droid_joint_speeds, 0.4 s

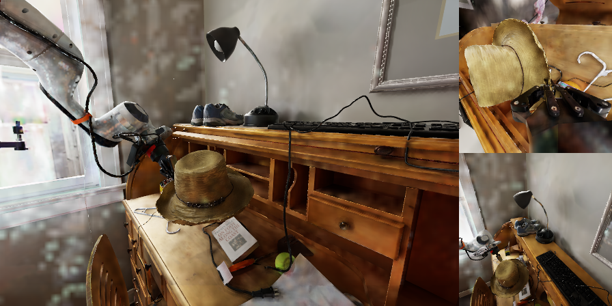R joints -28 23 34 -110 -65 119 48, 647 -95 227, 17 -64 -75, 16 77 -62, 5. Camera 239 -661 458, 77 61 -18, 62 -78 1

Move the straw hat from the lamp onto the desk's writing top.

[0.17, 0.36, -0.13, 0.29, -0.06, -0.12, 0.10, 1.00]
